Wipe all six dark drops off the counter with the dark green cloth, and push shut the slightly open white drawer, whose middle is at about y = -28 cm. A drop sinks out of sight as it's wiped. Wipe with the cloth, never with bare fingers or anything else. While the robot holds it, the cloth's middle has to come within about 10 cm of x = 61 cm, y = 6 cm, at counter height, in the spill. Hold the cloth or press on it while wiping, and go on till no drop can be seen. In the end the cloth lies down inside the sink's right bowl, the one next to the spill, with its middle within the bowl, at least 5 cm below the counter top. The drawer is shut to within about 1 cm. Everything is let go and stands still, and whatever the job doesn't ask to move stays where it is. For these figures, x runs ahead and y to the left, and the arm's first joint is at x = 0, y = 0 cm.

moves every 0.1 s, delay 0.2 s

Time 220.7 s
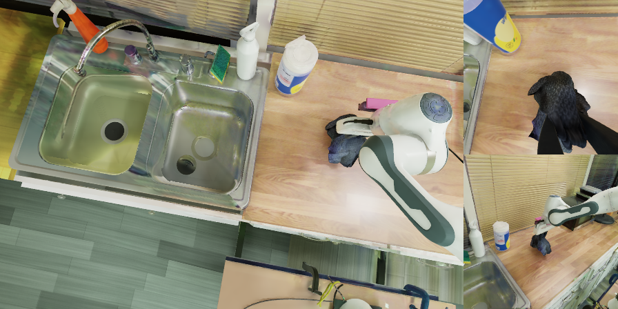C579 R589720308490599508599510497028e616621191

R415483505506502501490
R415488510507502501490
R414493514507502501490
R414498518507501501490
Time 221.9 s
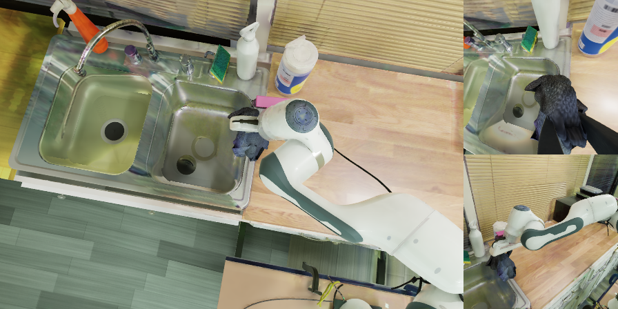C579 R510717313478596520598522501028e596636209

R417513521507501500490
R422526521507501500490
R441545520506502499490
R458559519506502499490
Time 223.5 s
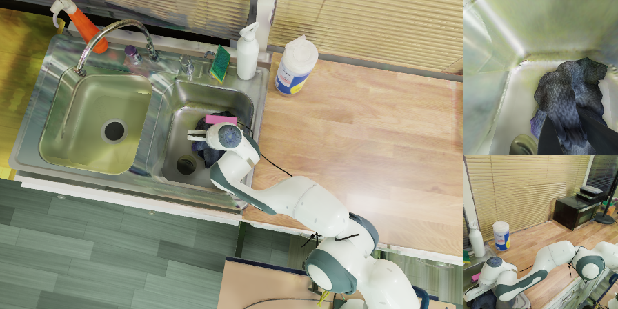C579 R476775321475594524597525501028e570686223

R491490502506500498490
R492491502506500498490
R493492501504500498490
R495493500503500499490
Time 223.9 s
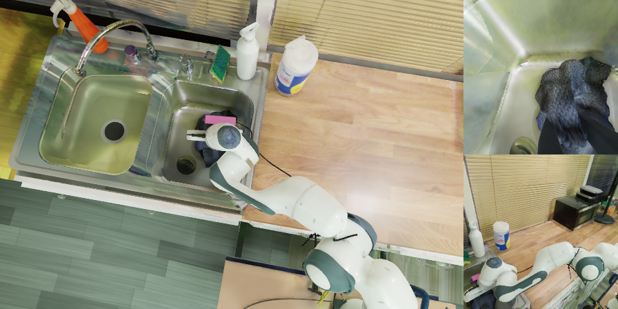C579 R475775322476593526597525502028e569687223

R497495500
R500497501
R502497501
R502498501
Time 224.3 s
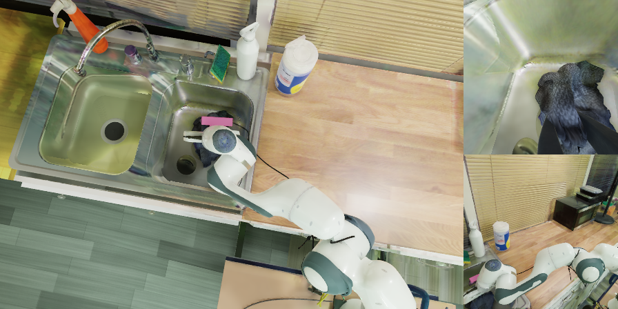C579 R473774322476593528597524503028e568687222

R502498500
R501498499
R501498499
R501499499
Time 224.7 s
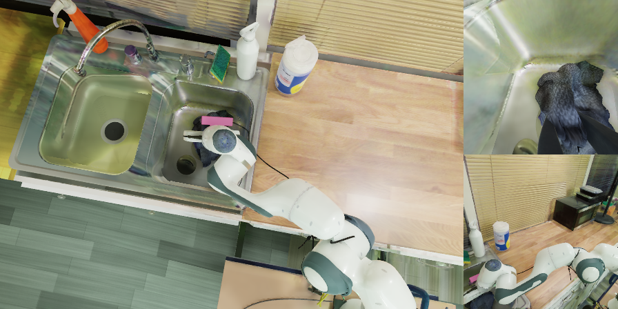C579 R473773322476593529597524503028e568687222

R501499499
R502500498
R501500498
R501500498
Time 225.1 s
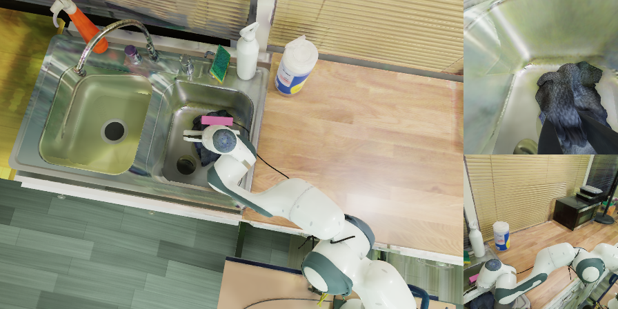C579 R473773322476593529597524503028e568687222

R501501498
R501501498
R501501498
R500500498
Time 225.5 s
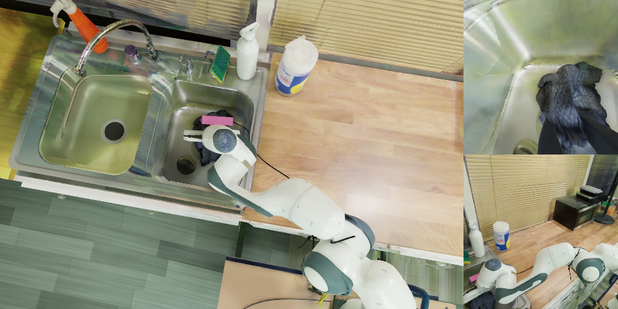C579 R473773322476593529597524503028e568687222

hold
hold
hold
hold
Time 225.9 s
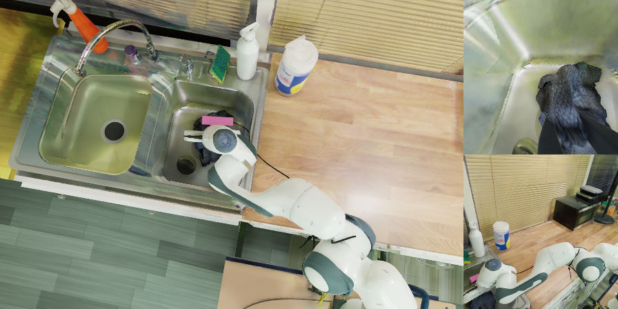C579 R474773322477593529597523503028e568686222

hold
hold
R499500500500500500516
R499500500500500500516
R499500500500500500514
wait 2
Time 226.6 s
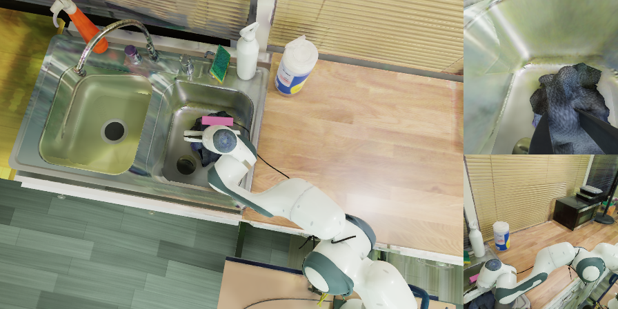C579 R474773322477593529597523503043e568686222

hold
hold
R503489496
R506477493
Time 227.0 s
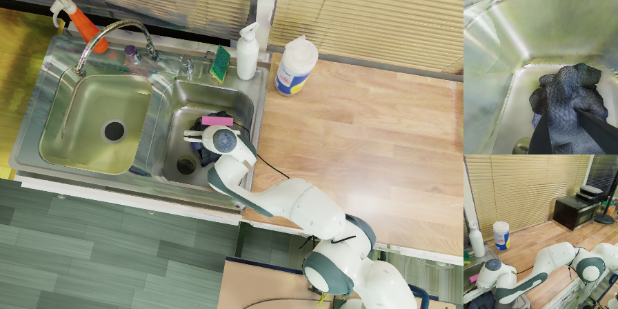C579 R473773322477593529597523503043e568685222

R509464489
R514456485
R519445480499500500508
R522438476499500499508
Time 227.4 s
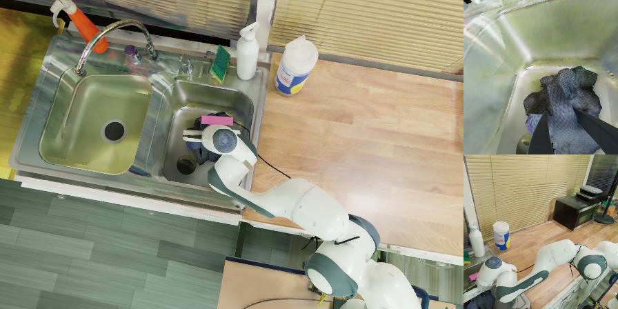C579 R474766321476593529597524503043e570678221

R525433472499500499527
R527431470499500499524
R526439470498500499528
R525447471497501499517
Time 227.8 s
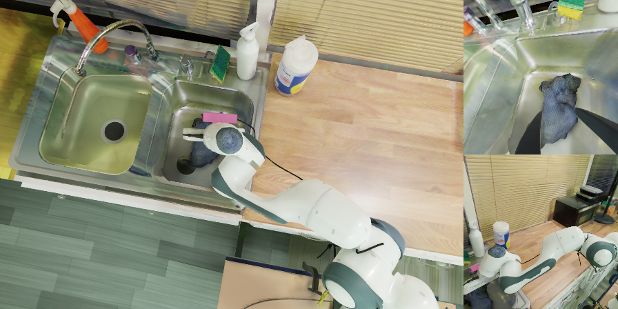C579 R477746317476592531597524504073e576661218

R520469478496501499508
R513486485496501500500
R508499490497501501500
R504505494497501501500
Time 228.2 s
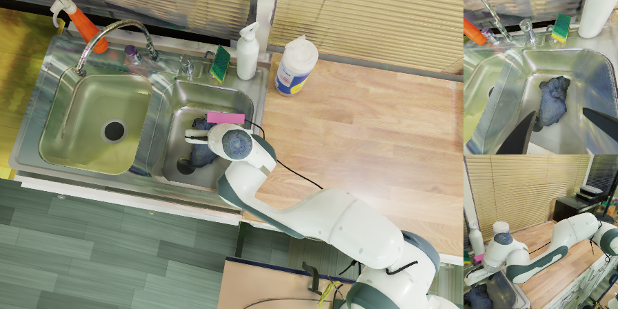C579 R483731311478592531597522504089e581648214

R501505497497501502500
R500501499498501502500
hold
hold
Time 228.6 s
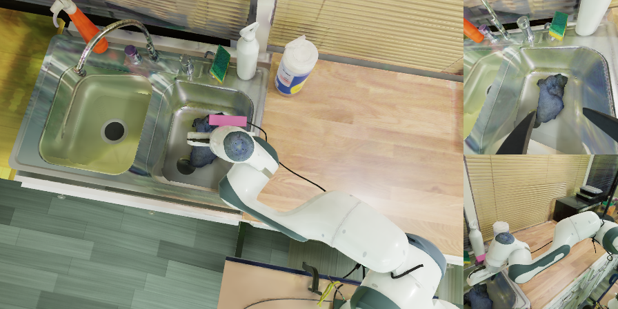C579 R484733309478593529597522502089e582646213

hold
hold
hold
hold
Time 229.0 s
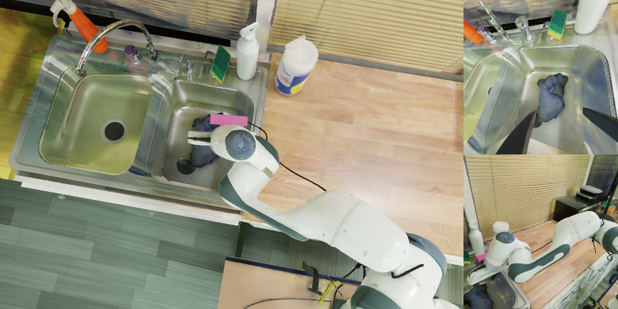C579 R484732310477593529597524501089e582646213

hold
hold
hold
hold
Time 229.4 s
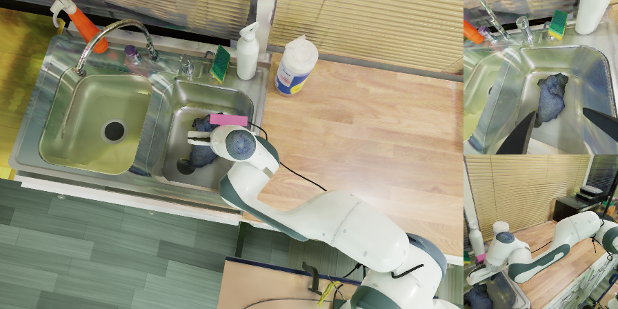C579 R484732310477593529597524502089e582646213

hold
hold
hold
hold
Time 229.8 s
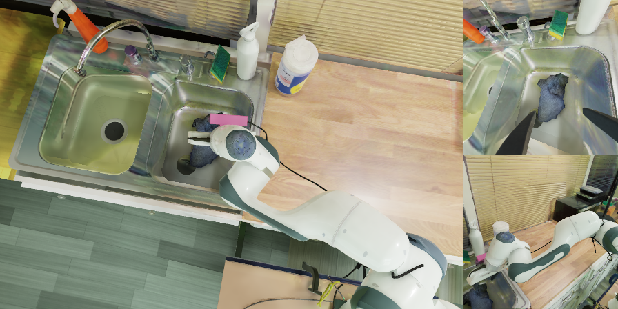C579 R484732310477593529597524502089e582646213

hold
hold
hold
hold
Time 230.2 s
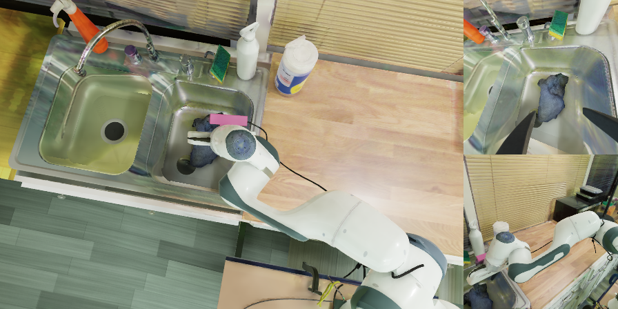C579 R484732310477593529597524502089e582646213

done
